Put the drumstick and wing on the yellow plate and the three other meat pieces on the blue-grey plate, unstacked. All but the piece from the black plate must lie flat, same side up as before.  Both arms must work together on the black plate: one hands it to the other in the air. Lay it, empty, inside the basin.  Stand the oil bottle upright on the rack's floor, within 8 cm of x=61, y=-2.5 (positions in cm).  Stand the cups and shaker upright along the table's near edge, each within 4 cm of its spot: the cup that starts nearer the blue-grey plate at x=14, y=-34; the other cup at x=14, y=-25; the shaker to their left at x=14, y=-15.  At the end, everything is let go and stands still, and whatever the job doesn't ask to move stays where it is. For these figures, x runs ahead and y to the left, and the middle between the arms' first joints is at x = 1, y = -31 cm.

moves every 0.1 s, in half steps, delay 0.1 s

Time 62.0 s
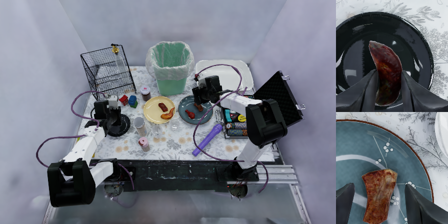C560 R539693384467567566588497548051 L425695351499573568600503499022

R477494404489466487505
R472512393483462483507
R472516397483464483500
R480514407484470487500
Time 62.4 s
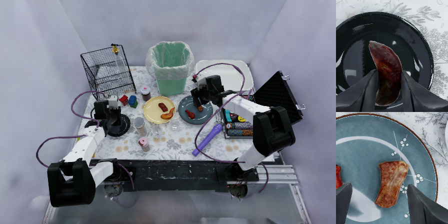C560 R535690375460570560579493561058 L425695351499573568600503499022

R492514426487480490500
R496514435488484492500
R497512439490486491500
R495512439490486491500
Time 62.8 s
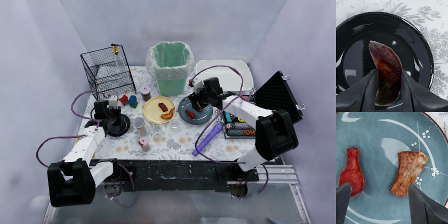C560 R534690369458573554574492567058 L425695351499573568600503499022

R493510440491486493500
R496508446491486493500
R498510447489488494500
R498510447489488494500
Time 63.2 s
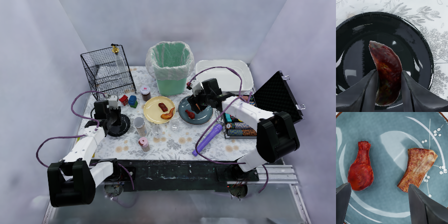C560 R532690366457575551569491572058 L425695351499573568600503499022

R497508449491490495500
R498504458494492496500
R500504463495494498500
R504508466495496498500
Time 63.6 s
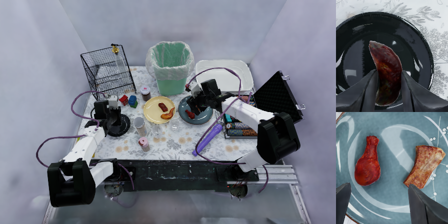C560 R531690364456576549567491574058 L425695351499573568600503499022

R504510466493498498500
R506510467493498498500
R505508468493498498500
R503508471493498498500
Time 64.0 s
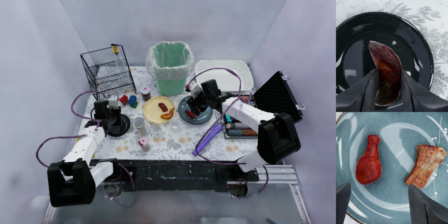C560 R532691362456576547566492575058 L425695351499573568600503499022

R501504480
R500504489
R502504495
hold
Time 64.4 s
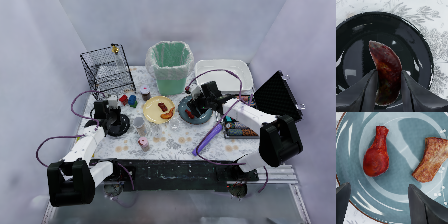C560 R532691359456577545565493575058 L425695351499573568600503499022

hold
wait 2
R494514502496514501500
R490526502492526501500
R488544507488526498500
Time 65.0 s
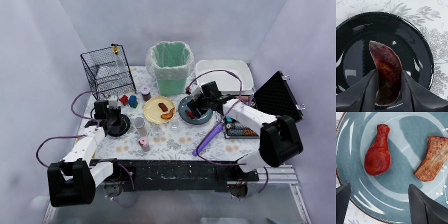C560 R531692358457578545567495574058 L425695351499573568600503499022

R488556518487520494500
R490572528484514491500
R489572532485510489500
R485552534491508493500
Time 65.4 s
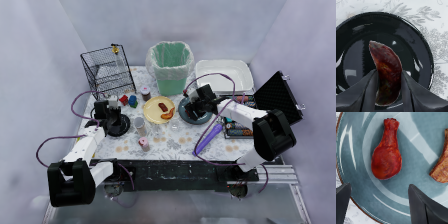C560 R531703357463585538571500570058 L425695351499573568600503499022

R486532536496506495500
R489518532
R491514532501504497500
R492510529
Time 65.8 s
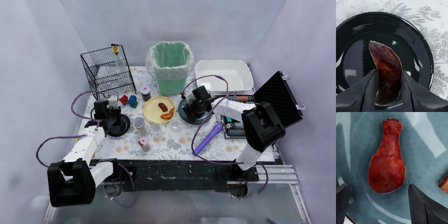C560 R530708358465587535571501570058 L425695351499573568600503499022

R493512526
R494512522
R495512519
R497512519501504497495
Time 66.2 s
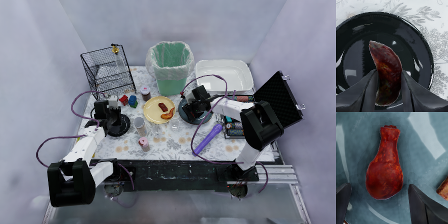C560 R529708359465587535571501570058 L425695351499573568600503499022

R498510518499504496495
R498510516499504496495
R498510516499504496490
R501508513499504496495
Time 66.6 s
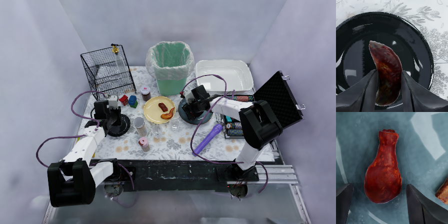C560 R529709360465587535572501570052 L425695351499573568600503499022

R502506506499504498490
R503502501501502497490
R502500499500502500495
R500500500500500500490
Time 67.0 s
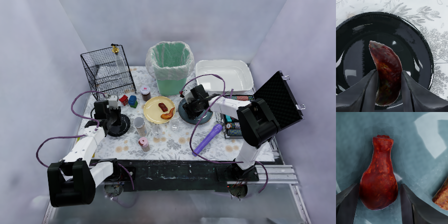C560 R529710361467587535573500569039 L425695351499573568600503499022

R500498500500500500490
R500498500500500500495
R500498500500500500490
R500498500500500500495
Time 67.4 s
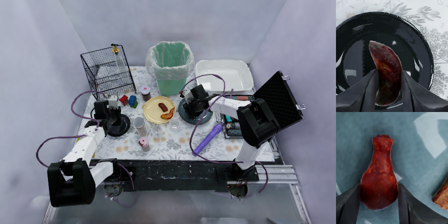C560 R529710361467587535573500569036 L425695351499573568600503499022

R500498500500500500495
R500496500501500502495
R500492500503500501505
R500488500
R500484500
R500478500505500502500
R500472500508500503500
R501452497511500506500
R504434494517500510500
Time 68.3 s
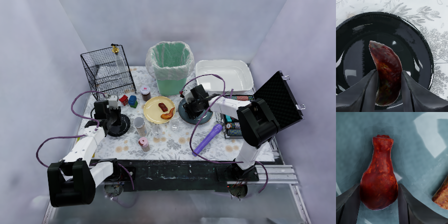C560 R529709361467587536573500569036 L425695351499573568600503499022

R510410487525502514500
R518400480527502515500
R517426483522502511500
R512456491514502507500
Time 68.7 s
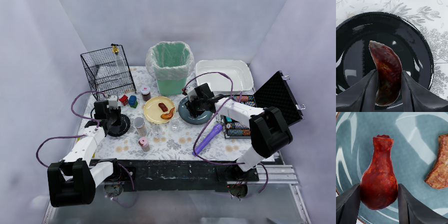C560 R530695360461580546573496568036 L425695351499573568600503499022

R509492494
R510512494
R509510494
R509508494
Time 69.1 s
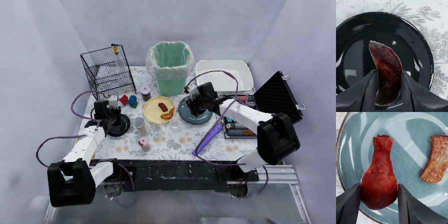C560 R530693359460579548573496568036 L425695351499573568600503499022

R505506496
hold
R500492506
R498490507
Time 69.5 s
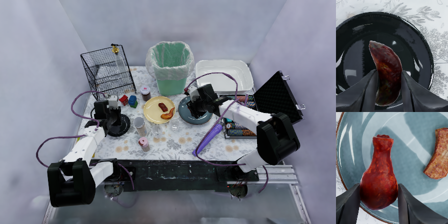C560 R531695358461580546573496568036 L425695351499573568600503499022

R498490507
R500492504
R501494504
R501496502
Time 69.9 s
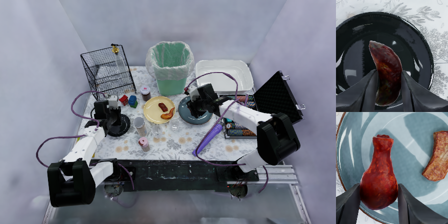C560 R530694359461579547573496568036 L425695351499573568600503499022

hold
hold
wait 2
R473502502497504499500
R446502504496508500500
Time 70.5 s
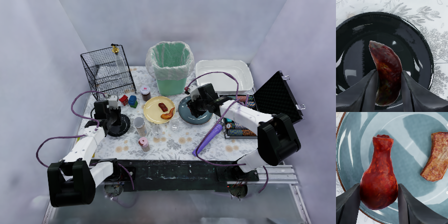C560 R530694359461578548574496567036 L425695351499573568600503499022

R420500510496512500500
R403500515494512502500
R402500519494516502500
R410502518494518500500
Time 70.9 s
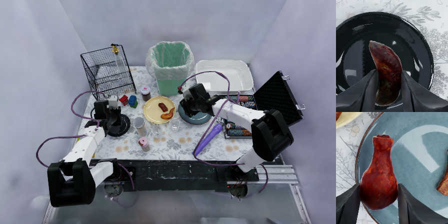C560 R518694360461579548576498565036 L425695351499573568600503499022

R412502518493520498500
R412504516493520498500
R413508513492520497500
R415510512492520497500
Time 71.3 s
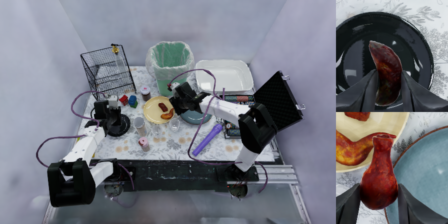C560 R504693363464579550581500559036 L425695351499573568600503499022

R414512511491520495500
R416514510491520495500
R416514510491520495500
R420516510491520495500
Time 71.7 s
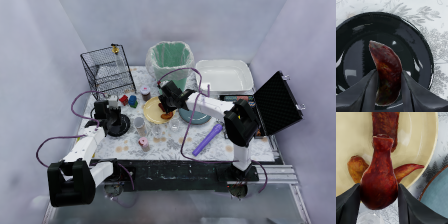C560 R490693366467579551585502552036 L425695351499573568600503499022

R421518512491518495500
R423520513491518493500
R427528516490518491500
R431536515487518490500
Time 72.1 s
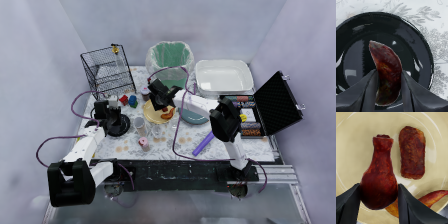C560 R476693370469579552589504546036 L425695351499573568600503499022

R457564504485514484500
R483590494483510479500
R505596485484506476500
R510586483487504479500
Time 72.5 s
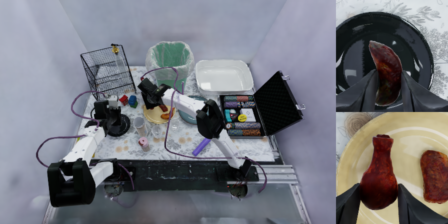C560 R469701372475583549591503540036 L425695351499573568600503499022

R506558487493502483500
R501536491497500488500
R497524493499500492500
R497520493499498492500
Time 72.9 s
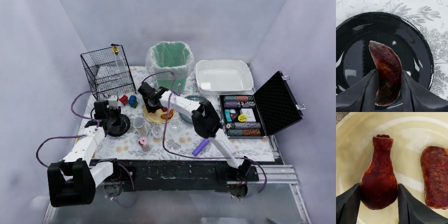C560 R471707372479586547592501539036 L425695351499573568600503499022

R497518493499498492515
R496518491499498492515
R497518493499498492513
R496520491499498492500
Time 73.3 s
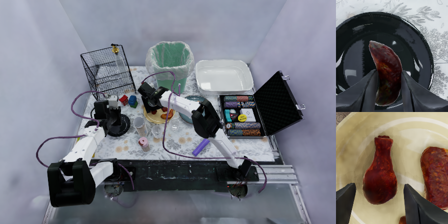C560 R470707372479586547592501539050 L425695351499573568600503499022

R499520492499498492500
R503516490498500494500
R505506496
R503470503503500503500
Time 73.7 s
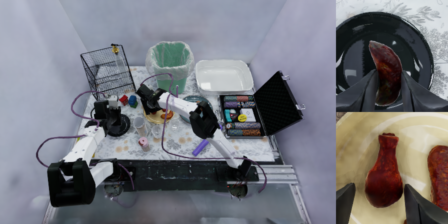C560 R470710370481587546592498540050 L425695351499573568600503499022

R501440504507500508500
R500414504509500512500
R500388504513500516500
R509362507521496522505
R517346510527492526505
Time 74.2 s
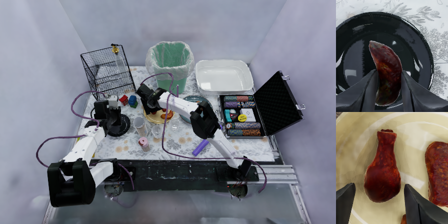C560 R470705370480586548592499540051 L425695351499573568600503499022

R539366517534488527508
R545390527541484527505
R553432535543484526507
R547456544540484525505
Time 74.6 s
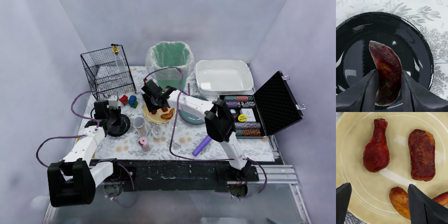C560 R478692368471578556589501545059 L425695351499573568600503499022

R534466542537484524500
R510460535530486522500
R498458527528486521500
R494456522526486522500
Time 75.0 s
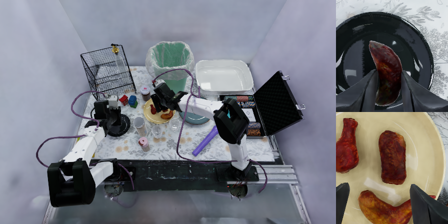C560 R484695372466571562588500548062 L425695351499573568600503499022

R500464515523488519500
R504468516520490518500
R503466518520490518500
R504466516520490518500
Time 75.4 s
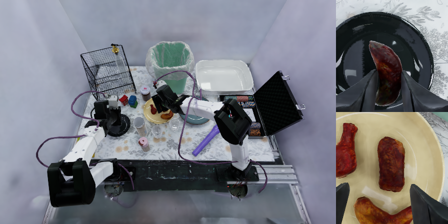C560 R485697373462566564586500551062 L425695351499573568600503499022

R505466513520490518500
R503460512519490516500
R498456512517492515500
R496450512514494514500
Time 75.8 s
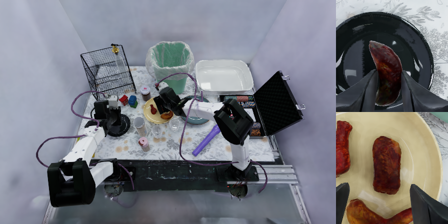C560 R486699373460563566585499552062 L425695351499573568600503499022

R497452510512494515500
R498456507511494513500
R500456506511494511500
R500460506508496510500
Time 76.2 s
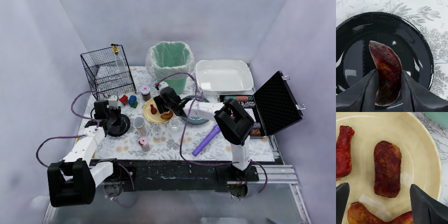C560 R486696374457561567584500554062 L425695351499573568600503499022

R498470505507498508500
R496490501
R499510498
R501516497
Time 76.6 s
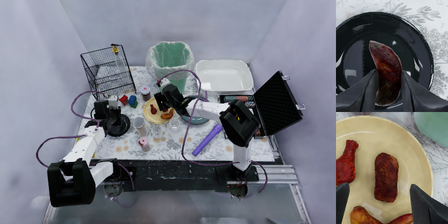C560 R486691375454555569584502554062 L425695351499573568600503499022

R501516497
R501514497
R501514497
R501514497
R501514497
R501514497
R501512497
R508526493494504496500
R515538490494508496500
R511554496491508493500
R505562507491508493500
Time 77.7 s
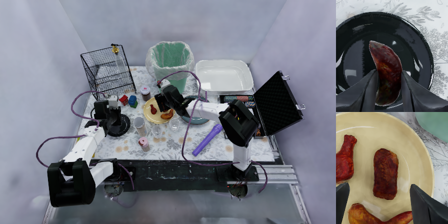C560 R487695374456559568584501554062 L425695351499573568600503499022

R495560521493508494500
R489556526494508496500
R483532528497506499500
R481512529501506504500
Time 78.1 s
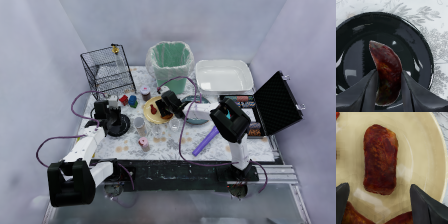C560 R488709373461566564584498554062 L425695351499573568600503499022

R485500523501506504500
R490502519501506504500
R491500516501506504500
R493502514501506502500
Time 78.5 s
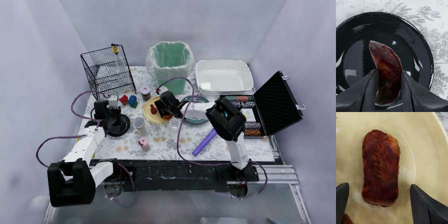C560 R487710375461566564585498553062 L425695351499573568600503499022

R494500513501506502500
R494502513499506503500
R496502512499506503495
R496502510498506501495
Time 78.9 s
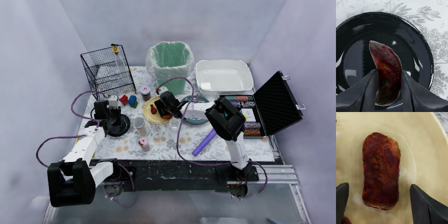C560 R487710375461566565585498553062 L425695351499573568600503499022

R497500510498506501495
R499500509500506500490
R500502506500504500495
R503502503499504498490
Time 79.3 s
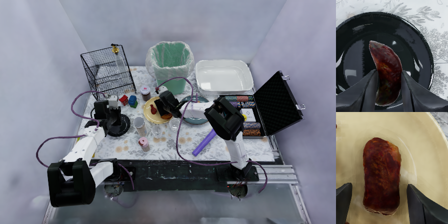C560 R486710376461565565585499552051 L425695351499573568600503499022

R503502501497502499490
R503500501497502499495
R502502499499500498490
R502502499500500500490
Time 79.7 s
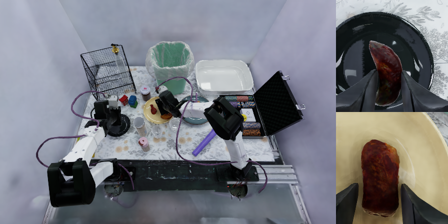C560 R486710377462565565586499551043 L425695351499573568600503499022

R502502499500500500495
R502500499500500500490
R502500499500500500495
R502502499500500500495
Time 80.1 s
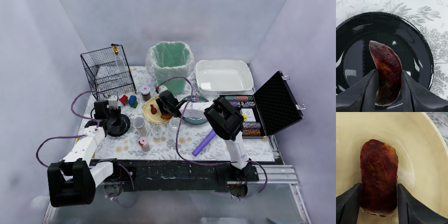C560 R486710377462565566586499551035 L425695351499573568600503499022

R502498499500500500495
R501494497500500500505
R501492497
R501488497501500502500
R502480499503500503500
R501474497
R502454495505498507500
R505436491507498508500
R510408483511498513500
R512380476515498516500
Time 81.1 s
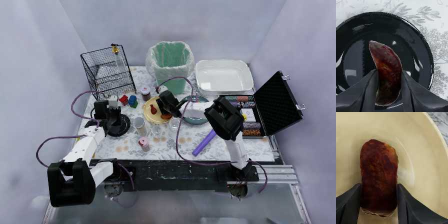C560 R487710375463566565586498551035 L425695351499573568600503499022

R505386485516498517500
R495406493515498516500
R492440497511498513500
R496468495507498508500
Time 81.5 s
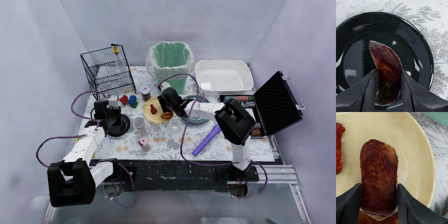C560 R488699374460561568586500551035 L425695351499573568600503499022

R496472495507498506500
R493466498507498508500
R492462501507498508500
R491462504508498510500
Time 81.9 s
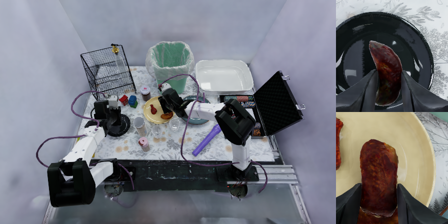C560 R489699373460562568586500551035 L425695351499573568600503499022

R491470504507498508500
R493484503504498505500
hold
R499510498
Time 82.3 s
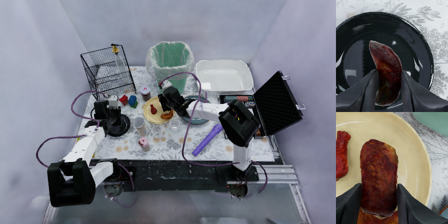C560 R488694374457557570586502551035 L425695351499573568600503499022

R501510497
R501510497
R502510499
R501510497
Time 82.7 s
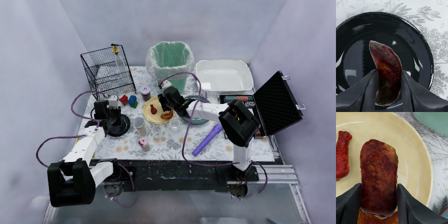C560 R488694374457557570586502551035 L425695351499573568600503499022

R502510499
R502508499
R502508499
R502508499
R529510491500492496500
R557510486502484495500
R577508478504476494500
R585480488510474498500
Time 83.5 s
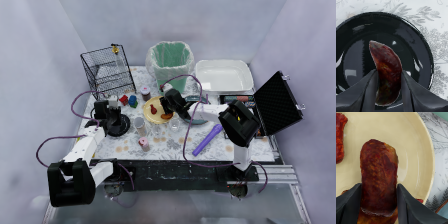C560 R495702369457564564583500556035 L425695351499573568600503499022

R574450496517470506500
R565446496520466507500
R565458489519464505500
R566470487516464502500
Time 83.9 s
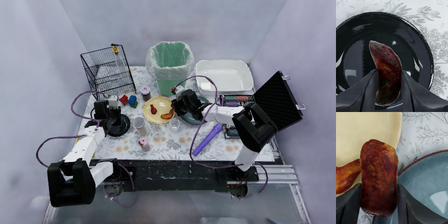C560 R510699368450561562577499564035 L425695351499573568600503499022

R569476483515462500500
R568476482515462500500
R568476482515460500500
R567476480515460500500
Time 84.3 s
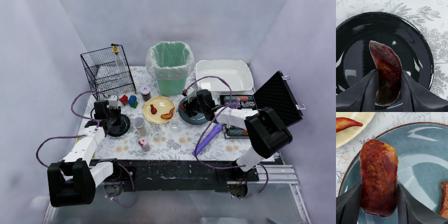C560 R523699365443560557569496573035 L425695351499573568600503499022

R568486475512460497500
R567500469507460495500
R545532467496464495500
R522560470485472495500
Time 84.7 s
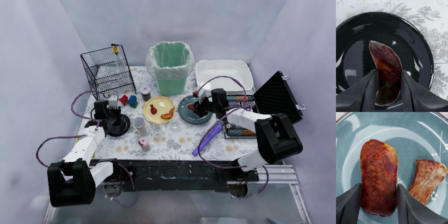C560 R536698365437558552559492580035 L425695351499573568600503499022

R502568473479478495500
R497574475474484495500
R495552483480488497500
R493526492489492500500
